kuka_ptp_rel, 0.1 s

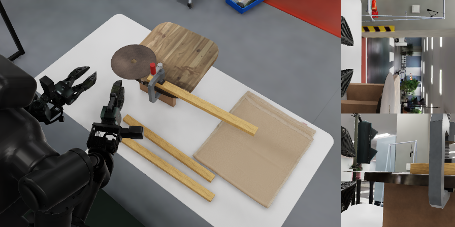R joints 18 -1 25 -110 -80 5 3, 439 58 203, 87 49 2, 3 -2 -100, 38. L joints 2 52 -53 -104 26 -32 51, 439 227 156, 100 0 -1, 0 -100 0, 37. Camera -68 -611 1270, 41 35 -84, 64 -77 -1

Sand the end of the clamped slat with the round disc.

R: PTP_REL {A1 -2.91, A2 0.12, A3 1.02, A4 2.24, A5 -0.86, A6 -1.35, A7 -0.46}
R: GRIP(38.3)
L: PTP_REL {A1 -0.03, A2 -0.08, A3 -0.02, A4 0.05, A5 -0.04, A6 0.03, A7 0.00}
L: GRIP(37.9)
